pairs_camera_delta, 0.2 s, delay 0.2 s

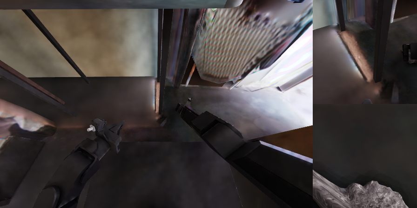R 240 51 836, 23 3 97, 90 38 -22, 99. L -133 76 386, 42 -53 74, 89 39 -22, 0. Base. Camera 770, 0 -50 -86

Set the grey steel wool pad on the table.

R: position x=+3 y=+7 z=+2 rotation rx=-0.8 ry=-0.1 rz=+0.1 grip=+1 | L: position x=+0 y=+0 z=+0 rotation rx=+0.1 ry=+0.0 rz=+0.1 | base forward=+0 left=+0 turn_left=+0.0
